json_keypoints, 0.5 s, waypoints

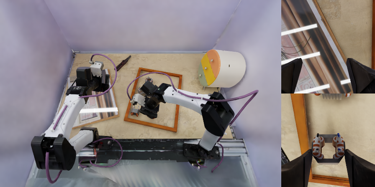R 189 -12 67, -7 30 -95, 99 -9 -10, 55. L 302 299 167, 75 -9 -65, -12 -99 0, 78. Camera -118 30 856, 48 4 -88, 9 -100 0
{"right": {"points": [197.9, -47.8, 181.3, 152.3, -8.6, 70.9, 226.5, -15.7, 63.2]}, "left": {"points": [211.9, 309.7, 245.2, 296.6, 250.6, 166.9, 307.8, 347.8, 166.8]}}

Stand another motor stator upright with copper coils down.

{"right": {"points": [203.1, -84.6, 176.8, 181.1, -1.0, 91.7, 215.4, -1.6, 89.2]}, "left": {"points": [211.9, 309.7, 245.2, 296.6, 250.4, 167.0, 308.0, 347.9, 167.0]}}
